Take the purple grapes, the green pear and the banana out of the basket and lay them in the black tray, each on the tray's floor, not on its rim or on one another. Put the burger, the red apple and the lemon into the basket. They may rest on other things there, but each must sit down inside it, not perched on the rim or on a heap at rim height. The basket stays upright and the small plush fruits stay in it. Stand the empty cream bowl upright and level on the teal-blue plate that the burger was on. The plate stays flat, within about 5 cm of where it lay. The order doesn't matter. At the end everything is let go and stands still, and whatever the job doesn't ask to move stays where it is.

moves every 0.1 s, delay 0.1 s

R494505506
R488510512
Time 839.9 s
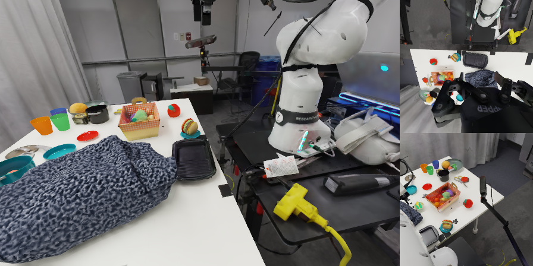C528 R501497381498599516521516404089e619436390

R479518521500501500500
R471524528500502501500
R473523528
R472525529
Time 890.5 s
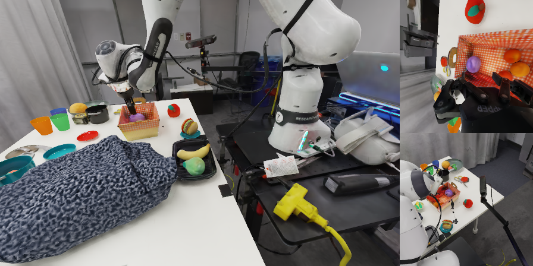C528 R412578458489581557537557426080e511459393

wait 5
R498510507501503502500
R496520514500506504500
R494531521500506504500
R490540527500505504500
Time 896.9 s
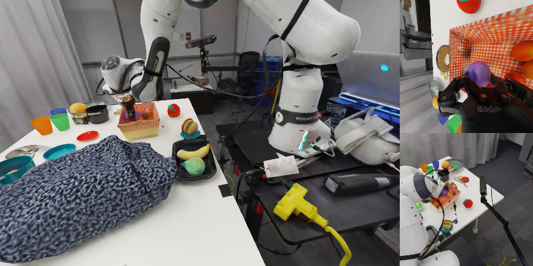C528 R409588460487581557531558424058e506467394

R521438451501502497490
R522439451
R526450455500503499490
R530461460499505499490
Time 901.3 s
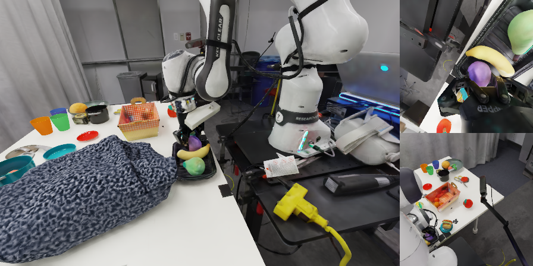C528 R490599400511598515428518433058e536435382

R483502506
R483502506
R483501506
R485502505
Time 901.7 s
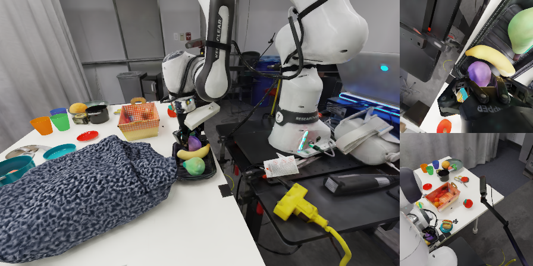C528 R489599400511598515427518434058e536435382

R489502503
R494502502
R498501501
hold
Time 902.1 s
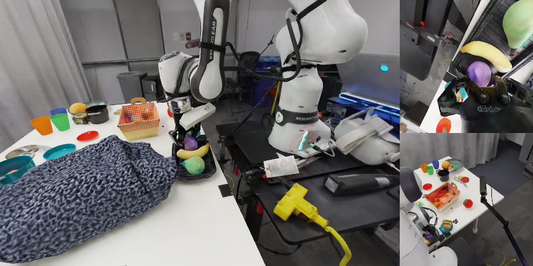C528 R485600401510598515426517435058e534436383

R502499500
R502499500
R502499500
R502499500
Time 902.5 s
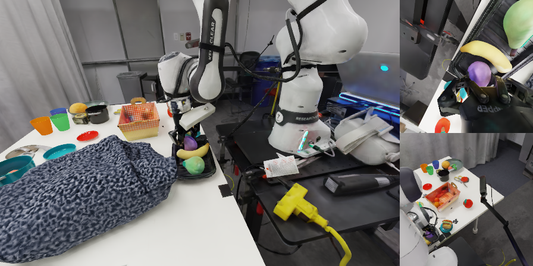C528 R485600401510598515427517434058e533437383

R502499500
R502499500
R502499500
R502499500
R502499500
R502499500
R502499500
R502499500
R502499500
R502499500
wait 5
R499498500500500500519
R499498500500500500519
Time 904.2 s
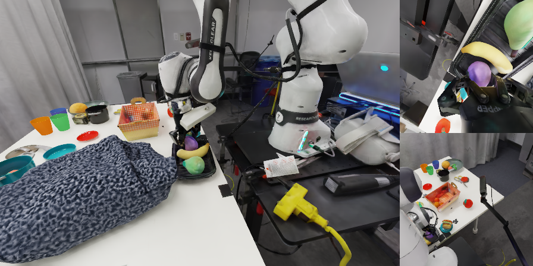C528 R486600401510598515427517434058e534437383

R499499500500500500519
R499499500500500500518
R499500500500500500510
hold
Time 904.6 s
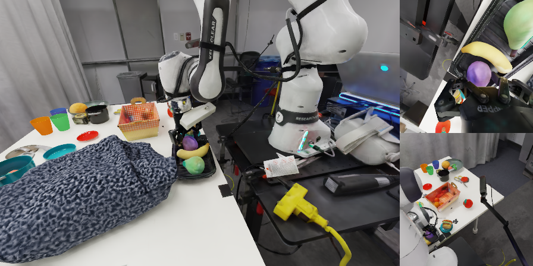C528 R486600401510598515427517434076e534436383

hold
hold
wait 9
R499491499500500500512
R497482497500500500512
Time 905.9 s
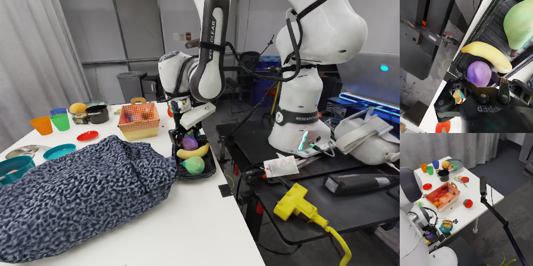C528 R486600401510598515427517434078e535436383

R496465499500500501511
R494452500
R496452513498497502500
R500457526496495504500
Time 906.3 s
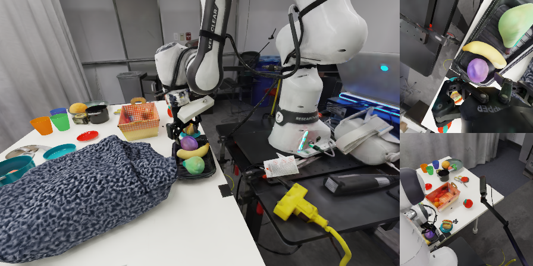C528 R484592401511598515427518434089e541433384

R504465536494494504500
R509478543493494504500
R510487545493493504500
R509494542494493504500
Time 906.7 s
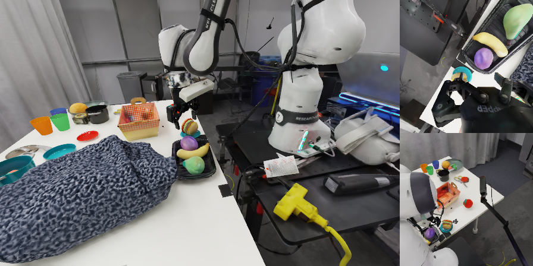C528 R484582412507599509430512429089e551428389

R505498531496495504500
R502500527497495504500
R499500523498496504500
R498500523498496505500
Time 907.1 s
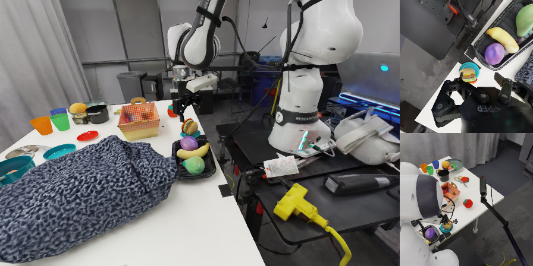C528 R487581422505600504434506425089e554428392

R496500523499497504500
R495500522500498504500
R495501520500498503500
R495502518501498503500
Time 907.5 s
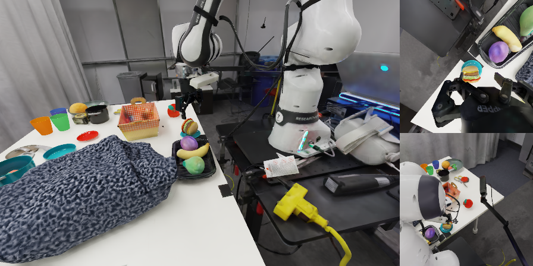C528 R488580427503600500437502423089e554428393

R495502517501499503500
R496503518501499502500
R495503518
R495504516
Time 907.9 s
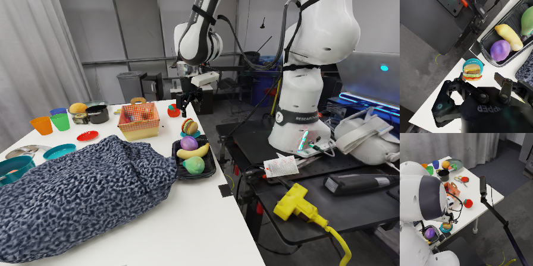C528 R488579430501600499438500422089e554428393

R496504513
R496505510
R496505509
R496504509
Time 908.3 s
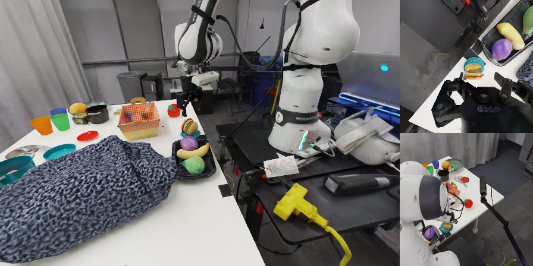C528 R488579431501600498438499421089e554428394

R496504509
R496504508
R497503506
R498502503
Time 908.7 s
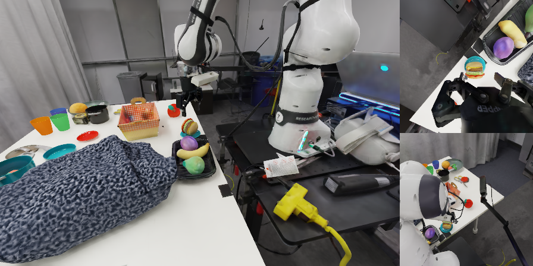C528 R487580433501600499438500422089e553428394

hold
hold
hold
R499499498
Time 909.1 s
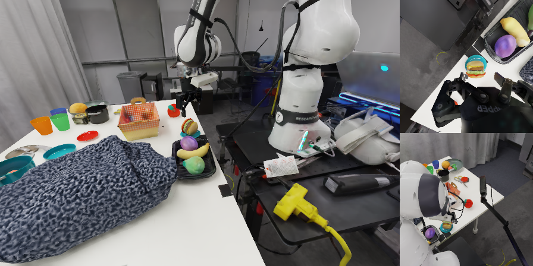C528 R487581434501600500438501421089e551429394

R500499498
R500499498
R500499498
R500499498
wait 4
R501508500500498501500
R502518501499496501500
R502529500499496500500
R503537500
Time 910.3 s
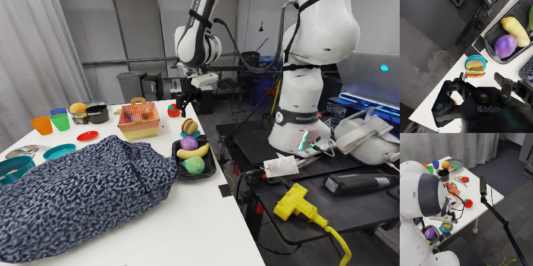C528 R486582434499600500440499420089e550429394

R502532501
R501532502
R499529504
R498527504
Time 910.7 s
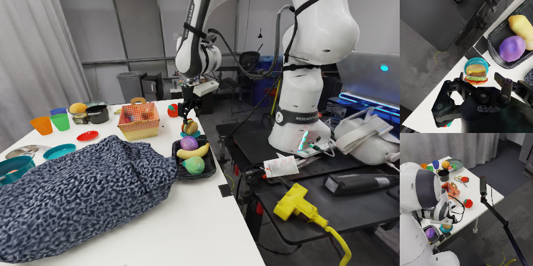C528 R488590433500600500441500419089e542433394

R498521504
R498519503
R497517502
R497516502
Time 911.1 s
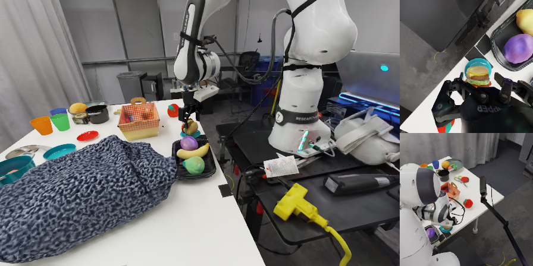C528 R488595433500600500441500419089e537435395

R498516502
R498517501
R498517501
R498516501
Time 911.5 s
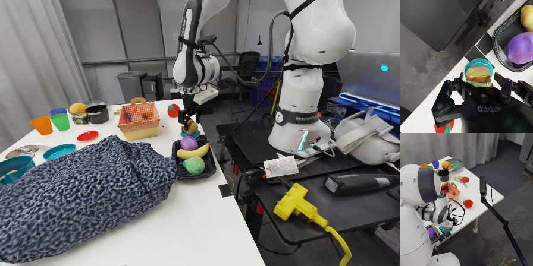C528 R487598434500600500441501419089e534437396

R498513501
R498510501
R498508500
R498506500
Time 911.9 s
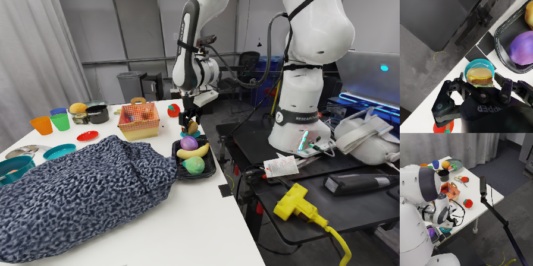C528 R487600434500600501441501419089e532439397

R499505500
R500504501
R500502500
hold
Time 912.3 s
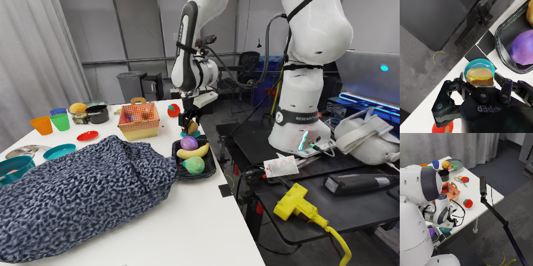C528 R487601434500600500441500419089e531439398

hold
hold
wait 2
R500499500500500500460
R500499500500500500460
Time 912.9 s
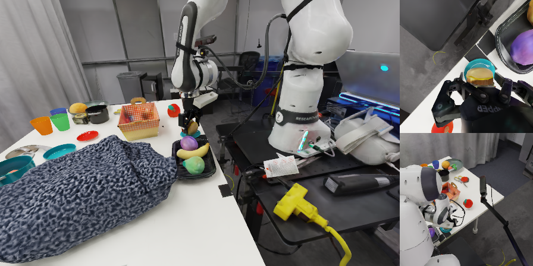C528 R487601434500600500441500419088e531440398

R500499500500500500460
R500499500500500500460
R501500499500500500460
R502500499500500500460
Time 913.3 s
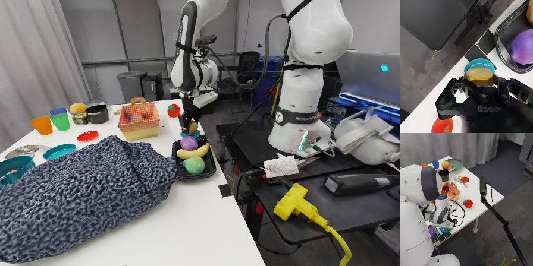C528 R487601434500600500441500419069e531439398

R502500499500500500460
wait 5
R501500500
hold
hold
hold
hold
R500491500
R500482500
R495467503
R491453504
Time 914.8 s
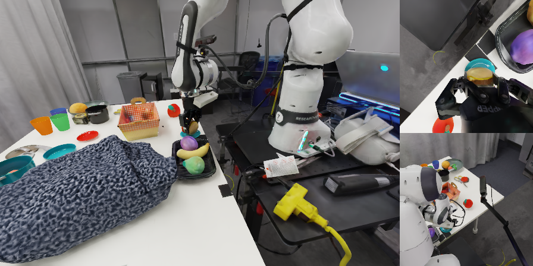C528 R487600435500600500441500419069e533439398

R477444508499502501490
R464440513498505502490
R457449517497505502490
R456461521498505502490
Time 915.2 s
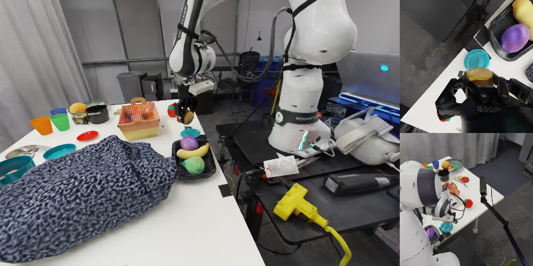C528 R480587438497600500441498419069e540434396

R458472523498505501490
R470484518499505499490
R469488520499505498490
R466489522499505499490
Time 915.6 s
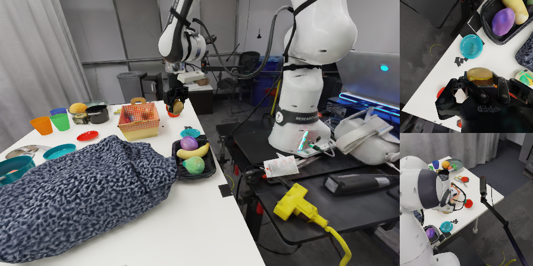C528 R469578443492600498440494421069e542433396

R460487525498506499490
R467490521498505499490
R465490522498505499490
R463490522498505499490
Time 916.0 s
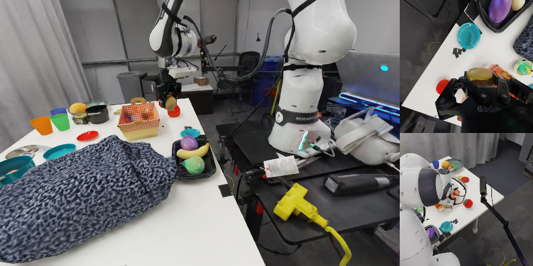C528 R460574448490600498438492422069e539435397

R458488524498505500490
R465491519498505499490
R464491520498505499490
R462490520498505499490
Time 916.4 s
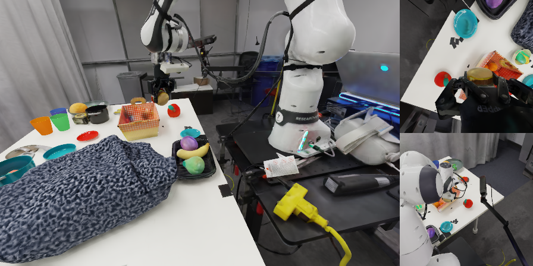C528 R450570454488599498436490424069e535437398

R457488522497506500490
R465491518498505499490
R464491520498505499490
R461491520498505499490
